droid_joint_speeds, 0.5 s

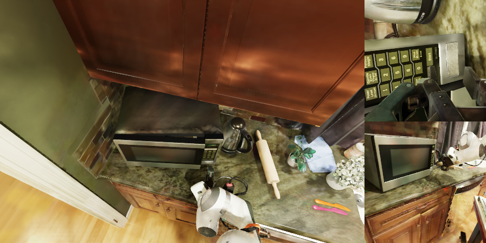R joints -38 -15 22 -148 -144 163 68, 509 -167 111, 74 -47 -48, -41 26 -88, 38. Camera 221 110 1054, 55 -22 -81, -37 -93 1

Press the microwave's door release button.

[0.02, 0.01, -0.02, 0.01, -0.02, 0.01, 0.02, 0.01]
